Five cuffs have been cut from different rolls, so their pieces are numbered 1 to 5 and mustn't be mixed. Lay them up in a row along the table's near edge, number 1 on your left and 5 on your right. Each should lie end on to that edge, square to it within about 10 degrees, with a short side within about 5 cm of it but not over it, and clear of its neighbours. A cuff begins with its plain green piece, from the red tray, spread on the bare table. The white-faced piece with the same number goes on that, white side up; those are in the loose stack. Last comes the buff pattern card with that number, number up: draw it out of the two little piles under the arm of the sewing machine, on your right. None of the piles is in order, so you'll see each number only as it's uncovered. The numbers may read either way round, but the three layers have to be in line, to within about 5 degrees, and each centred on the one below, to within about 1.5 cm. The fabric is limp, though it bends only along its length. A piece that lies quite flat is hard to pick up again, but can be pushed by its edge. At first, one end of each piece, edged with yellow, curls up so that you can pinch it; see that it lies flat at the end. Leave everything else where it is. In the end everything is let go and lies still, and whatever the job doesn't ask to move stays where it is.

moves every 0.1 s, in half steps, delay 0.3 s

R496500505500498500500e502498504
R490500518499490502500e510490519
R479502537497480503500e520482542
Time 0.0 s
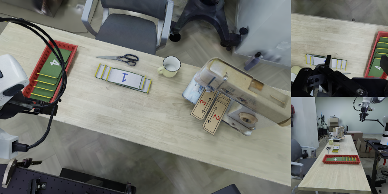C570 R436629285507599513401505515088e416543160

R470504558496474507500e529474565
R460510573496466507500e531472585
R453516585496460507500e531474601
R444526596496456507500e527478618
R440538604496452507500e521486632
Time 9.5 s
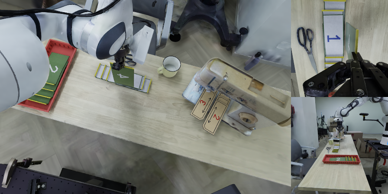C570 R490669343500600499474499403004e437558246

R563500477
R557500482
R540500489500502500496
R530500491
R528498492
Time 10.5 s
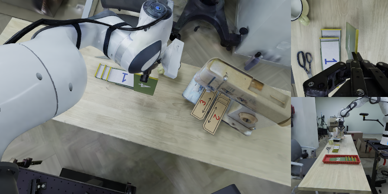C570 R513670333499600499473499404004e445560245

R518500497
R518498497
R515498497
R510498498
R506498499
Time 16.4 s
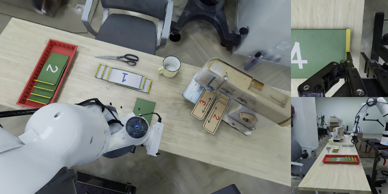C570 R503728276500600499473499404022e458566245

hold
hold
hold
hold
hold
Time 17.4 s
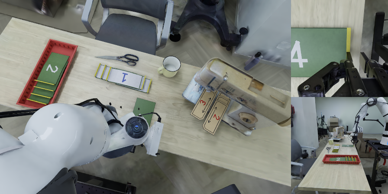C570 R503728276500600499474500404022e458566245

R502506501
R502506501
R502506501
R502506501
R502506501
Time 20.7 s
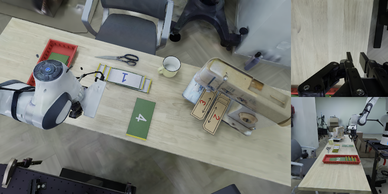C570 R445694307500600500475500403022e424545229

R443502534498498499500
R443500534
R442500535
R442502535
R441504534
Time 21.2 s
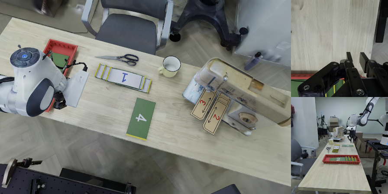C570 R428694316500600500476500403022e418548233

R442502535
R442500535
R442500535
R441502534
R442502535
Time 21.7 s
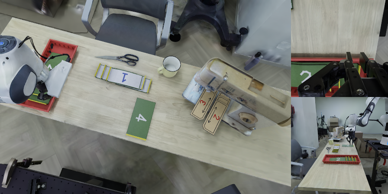C570 R412694325500600500476500403022e412551237

R444502537
R444502537
R442502535
R449502530500500500500
R467500522
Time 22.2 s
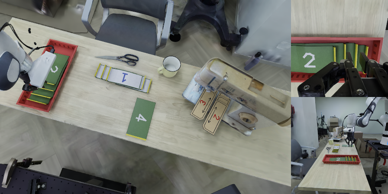C570 R396694334500600500476500403022e406556241

R476500516
R476500516
R473502517
R479504513
R491502508
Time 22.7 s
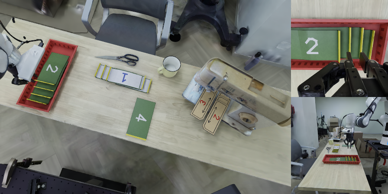C570 R386694339500600500476500403022e402559244

R492500506
R489500507
R487502510
R487502510
R490502510
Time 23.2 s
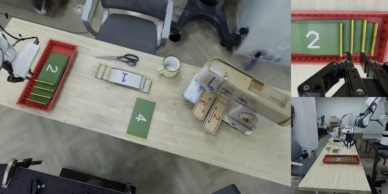C570 R382694341500600500476500403022e401561245

R492500506
R497502503
hold
hold
hold
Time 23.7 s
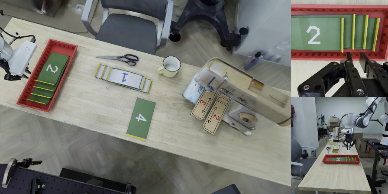C570 R379694343500600500476500403022e399564247

R506524505
R511548512
R514568517
R513568519
R512562517
R505536512
R502532510
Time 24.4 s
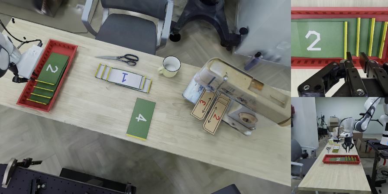C570 R382706345501600499476500403022e398569252

R502532507
R505534507
R503532505
R497520503
R497522503
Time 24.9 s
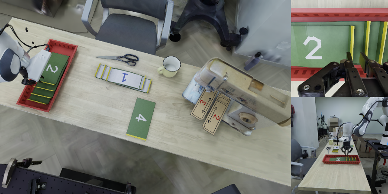C570 R384717347501600499476500403022e398576257

R502522504
R500516503
R499512502
R497514503
R499516502
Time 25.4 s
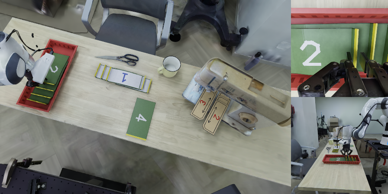C570 R384722347501600499476500403022e398580259

R500510503
R499504502
hold
R497502500499498502478
R500502500499498502478
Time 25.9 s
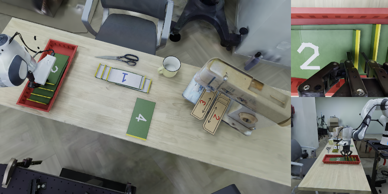C570 R384724347501600500476500403022e397582260

R502502501500500500482
R499500502500500500492
hold
hold
hold
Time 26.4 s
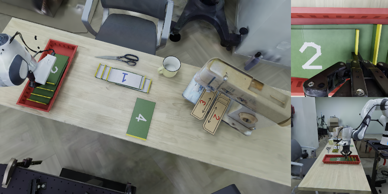C570 R384724347500600499477499403004e398582260

hold
hold
R502476504
R504450508
R506414515
R506400518
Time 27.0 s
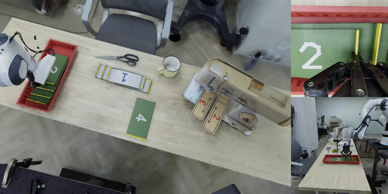C570 R384724348500600499477499403004e398581259

R510400535
R513404547
R517412564
R518416569
R518416572
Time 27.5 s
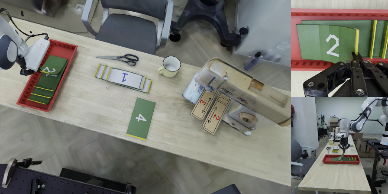C570 R385702355500600500477500403004e401573256

R515416570
R514410548
R516406531
R538438501
R561472483
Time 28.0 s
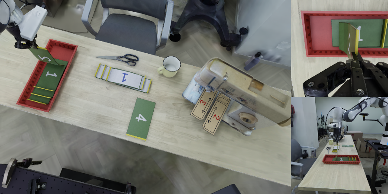C570 R390676373500600499476499403004e405574258

R567498475
R563498477
R560498474501502498496
R567504472
R565504471
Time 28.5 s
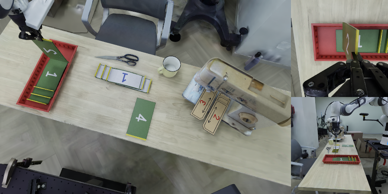C570 R403667371500600499476499403004e410569255

R564502473
R563502474
R564504473
R564504473
R564502473502500501496
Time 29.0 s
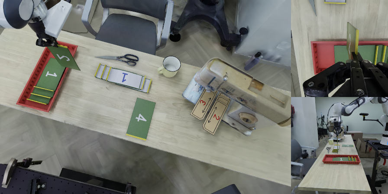C570 R419668365500600499475499403004e414563252

R563502474
R563502474
R560502474500502500496
R561502473
R557504475
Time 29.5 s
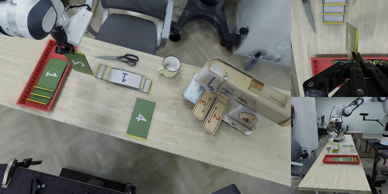C570 R438669358500600499475499403004e420559248

R534502484
R526500488
R526500488
R536500485
R529500487
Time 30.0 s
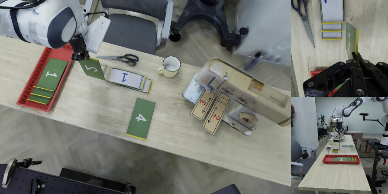C570 R450670353500600499474499404004e424557246

R509500495
R507500495
R511500493
R515500492
R514500493
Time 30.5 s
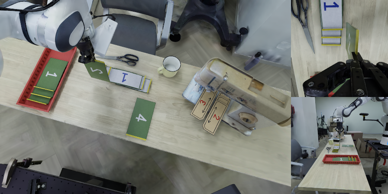C570 R456671351500600499474499404004e426557246

R512500495
R512500495
R508498496
hold
hold
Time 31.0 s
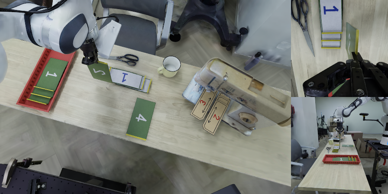C570 R460671349500600499474499404004e426556245

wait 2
R498520496
R498542493
R498556490
R499552489
R493536474
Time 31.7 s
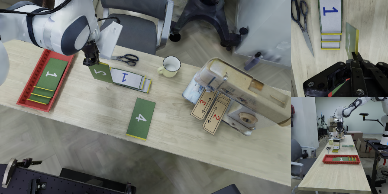C570 R460673349500600499474499404004e427556245

R489528460
R485528446
R483534439
R485532443
R485532446
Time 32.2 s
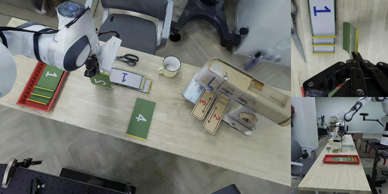C570 R458685340500600499474499404004e426556245

R485534446
R483538445
R484540448
R484542448
R485544449
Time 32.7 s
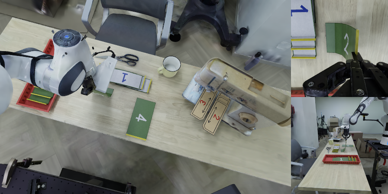C570 R454694325500600499474499404004e425553241

R486546452
R487548456
R489550457
R488552459
R489554460
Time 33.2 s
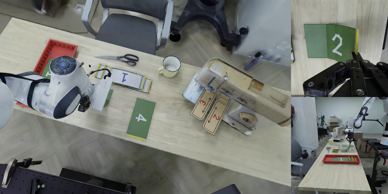C570 R451706311500600499474499404004e425554242

R491550470
R494544476
R493536484
R494534485
R496528492
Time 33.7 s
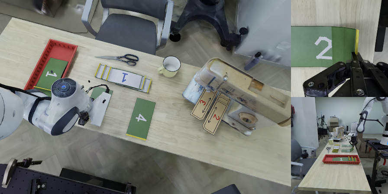C570 R448719302500600499474499404004e426558247

R497524495
R497512497500502500518
R498506499500500500518
R493502486500500500517
R490502474500500500507
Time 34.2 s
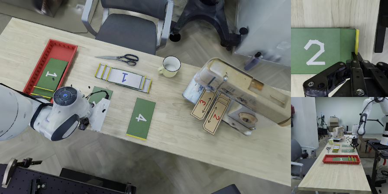C570 R447725298500600499473499404005e428561250

R491502470
R494506482
R496510489
R496514492
R498512493
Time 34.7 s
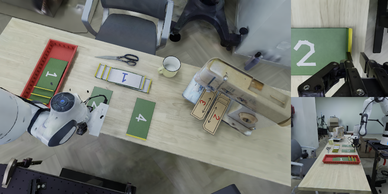C570 R446725294501600499473499404022e428561250

R498512496
R497514497
R497516497
R497510500
R499504502
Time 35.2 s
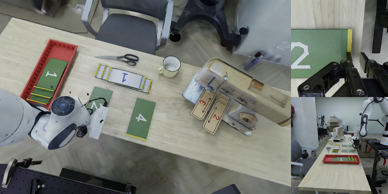C570 R445728291500600499473499404022e430563252

R499504502
R499504502
R499504502
R499504502
R499504502
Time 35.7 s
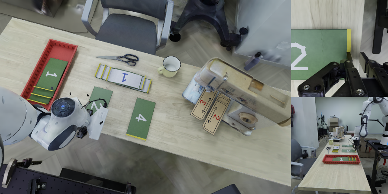C570 R445729291500600499473499404022e429562251

R499504502
R487482510
R476462516
R448440532
R430438541500498500500
R422438547
R426438548
R429436548497498500500
R428436549
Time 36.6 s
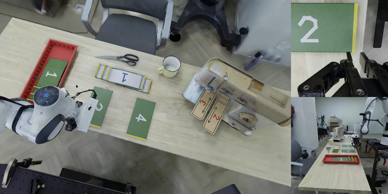C570 R431716300500600500474500403022e419555244

R436448543
R445456538
R451466534
R449470536498498499500
R448476535
